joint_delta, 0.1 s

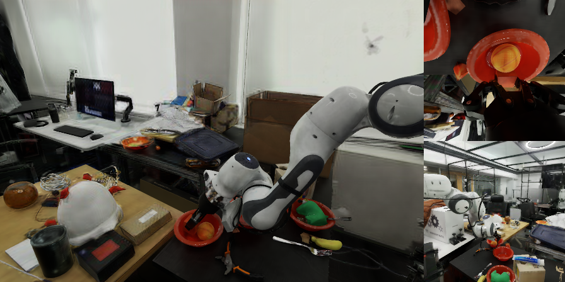R joints 1 83 14 -66 -48 178 25, 766 232 54, 48 22 -85, -36 93 4, 47. Camera 273 594 611, 68 -63 -37, -67 -74 1

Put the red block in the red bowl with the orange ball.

R500500500500500500500514
